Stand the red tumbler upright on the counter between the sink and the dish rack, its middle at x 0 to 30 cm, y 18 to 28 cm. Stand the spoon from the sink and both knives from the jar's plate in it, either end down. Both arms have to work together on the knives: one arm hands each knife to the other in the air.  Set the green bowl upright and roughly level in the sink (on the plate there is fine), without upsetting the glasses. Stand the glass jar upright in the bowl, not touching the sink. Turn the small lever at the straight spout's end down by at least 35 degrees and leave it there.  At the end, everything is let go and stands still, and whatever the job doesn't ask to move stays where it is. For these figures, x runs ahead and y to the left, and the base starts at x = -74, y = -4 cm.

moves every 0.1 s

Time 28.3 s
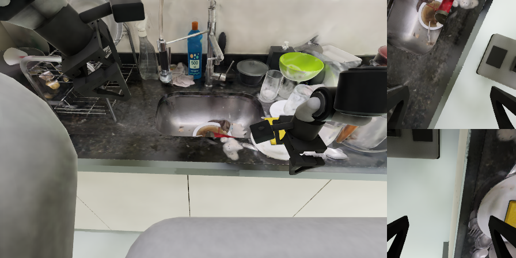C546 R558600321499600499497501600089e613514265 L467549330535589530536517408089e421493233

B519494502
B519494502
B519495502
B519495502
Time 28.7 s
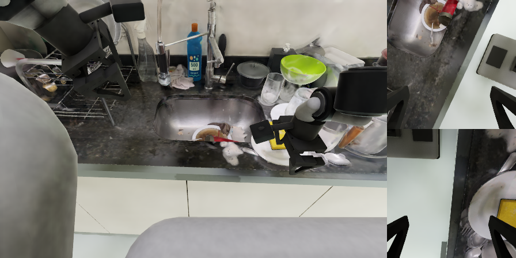C546 R556597319499600499497501600089e611511263 L465546328535589530536517408089e419490232

B519495502
B519495502
B519495502
B519495502
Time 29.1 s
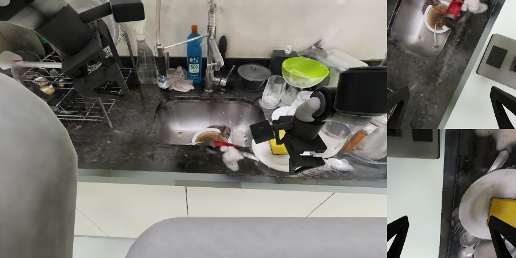C547 R553602324499600499496501600089e608516269 L461551332535589530537517409089e417495235

B519494502
B518494502
B518494502
B518495502
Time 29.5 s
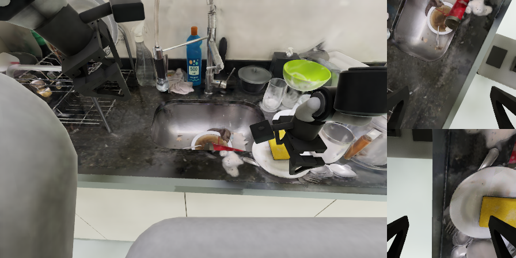C546 R558601322499600499497501600089e613515266 L467551331535589530536517408089e421494235

B519495502
B519495502
B519495501
B519495501
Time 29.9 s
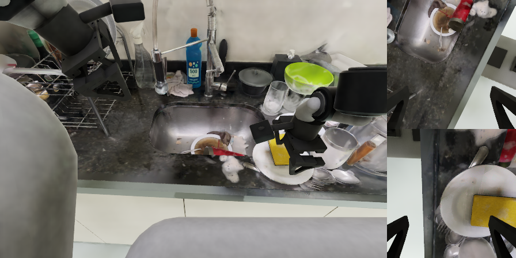C547 R560603322499600499496501600089e615517267 L468552330535589530537517409089e424496233

B519495502
B519495502
B519494502
B519494502
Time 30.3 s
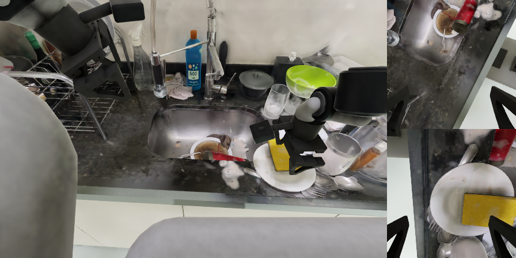C547 R555599320499600499496501600089e610513265 L464548328535589530537517409089e419492231

B514495501
B509497501
hold
hold
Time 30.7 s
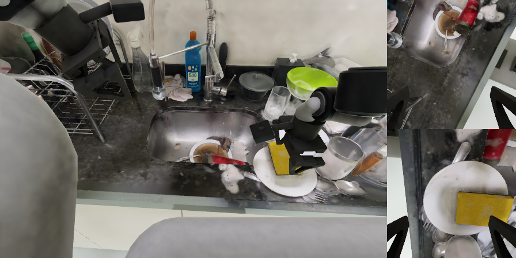C545 R556600322499600499497501600089e611514267 L465549332535589530536517408089e419493235

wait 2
R494505512497500501500
R487510524494499502500
R481511530494498504500
R478515524492497504500
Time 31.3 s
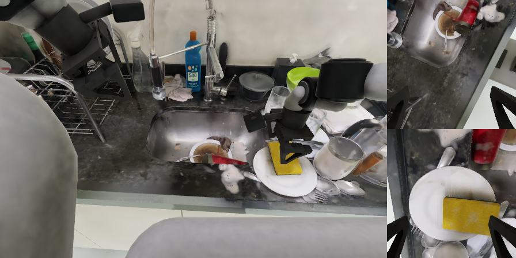C545 R554603332497600493497507600089e608519276 L465549332535589530536517408089e419493235

R481515526492498504500
R480513527493498504500
R480514526493498503500
R480516526492498503500
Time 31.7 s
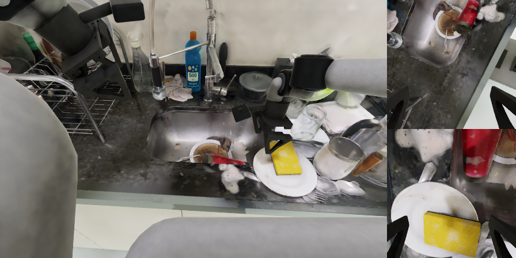C545 R548609343493598482496518598089e602527288 L465549332535589530536517408089e419493235

R480516526493498504500
R481520523493498504500
R481524521493498504500
R483523516494498503500
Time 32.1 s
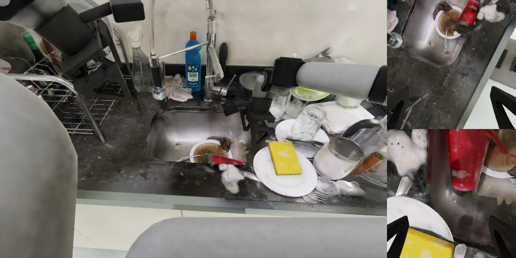C545 R543617353489596473493526596089e594536297 L465549332535589530536517408089e419493235

R484526511494498503500
R486528509494498503500
R489528507495499503500e478515512
R489524503496499502500e480511510
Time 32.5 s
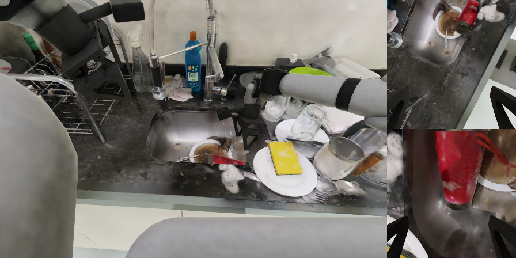C545 R540628357486593465491534594089e586543302 L465549332535589530536517408089e419493235

R491519503497499501500
R491515503
R493513502498499502500
R495512500
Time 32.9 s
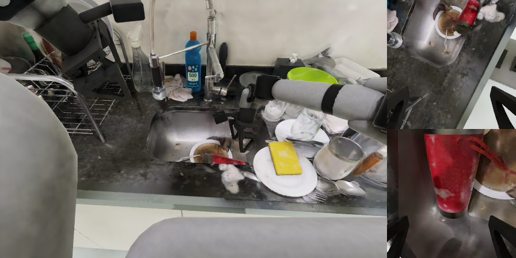C545 R538633359486592464489535593089e582546304 L465549332535589530536517408089e419493235

R496509500
R495506500499500501500e491498504
R495504501e490497504
R496505501
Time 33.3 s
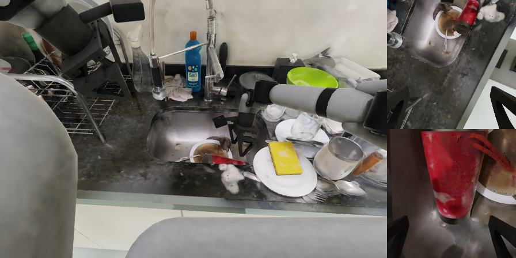C545 R538637358485591460489538592089e579548305 L465549332535589530536517408089e419493235

R495503503500499501500
R495504503
R497502502
R497500500
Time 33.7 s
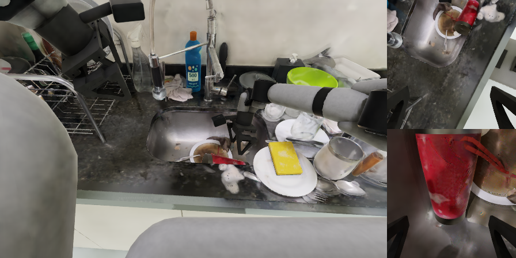C545 R537637360485591461489537592089e577548306 L465549332535589530536517408089e419493235

R497500500
R497500500
R497500500
R497500500
hold
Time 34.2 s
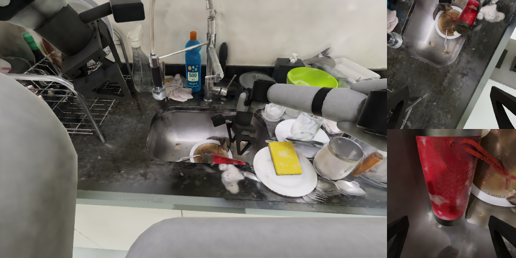C545 R536637360484591461488537592089e577549306 L465549332535589530536517408089e419493235

hold
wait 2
R497513494
R495527489
R494529487
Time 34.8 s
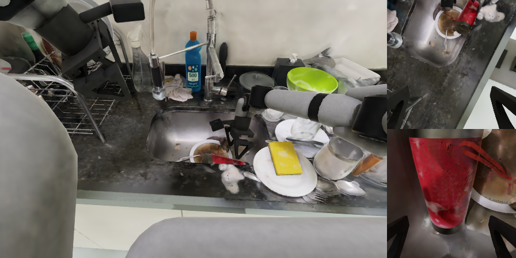C545 R535643358484591461489537592089e576552306 L465549332535589530536517408089e419493235

R494530486
R494531487
R495523490
R495520489
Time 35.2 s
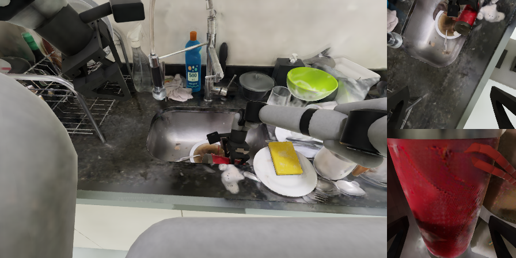C545 R533654353484590461489538592089e574558305 L465549332535589530536517408089e419493235

R497520491
R497515493
R497509493
R499503497500500500460
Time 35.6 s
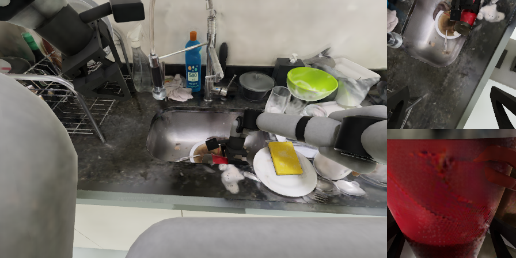C545 R532659351484590461489538592084e573561304 L465549332535589530536517408089e419493235

R500501500500500500460
R500500500500500500460
R501500499500500499460
R501500499500500499460
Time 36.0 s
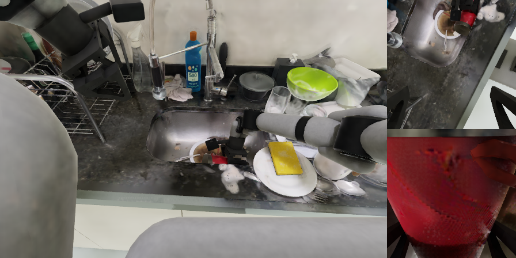C545 R532659351484591461489538592079e573560305 L465549332535589530536517408089e419493235

R500487507
R501476514
R501460512
R500445512
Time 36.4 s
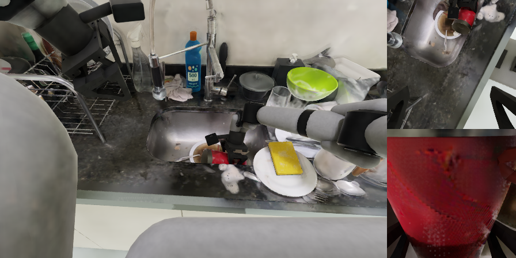C545 R530651353484590460488538591079e574556305 L465549332535589530536517408089e419493235

R500437509
R506440506
R508464503
R505485502
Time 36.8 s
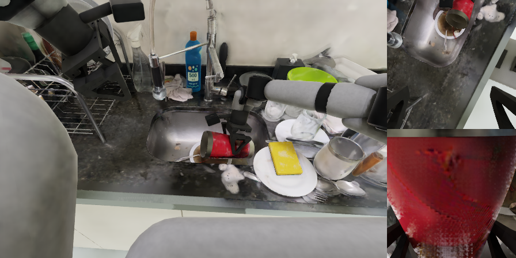C545 R531632356484591462487536592079e579545305 L465549332535589530536517408089e419493235

R503497499
R502500497
R502499498
R501499499
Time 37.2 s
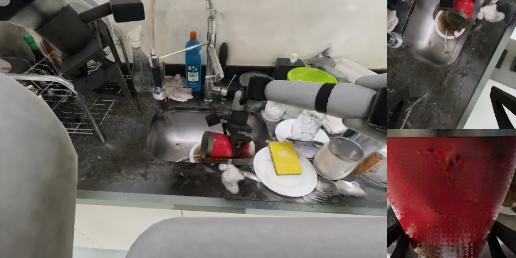C545 R531633355484591461488537592079e579545305 L465549332535589530536517408089e419493235

R501499499
hold
R501498500
hold
